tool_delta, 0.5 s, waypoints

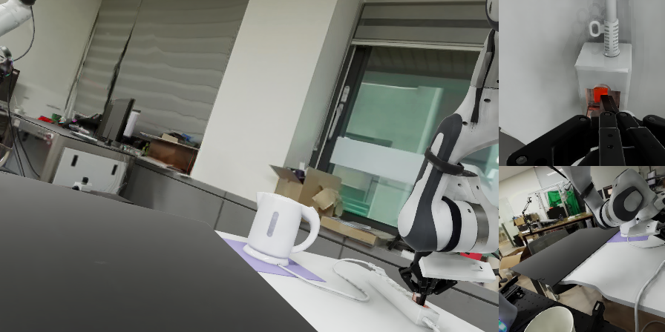R 493 156 828, 26 87 42, -97 24 11, 0. Camera 208, -1 -3 100, 95 -31 0

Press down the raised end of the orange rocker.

R504500403500502498500
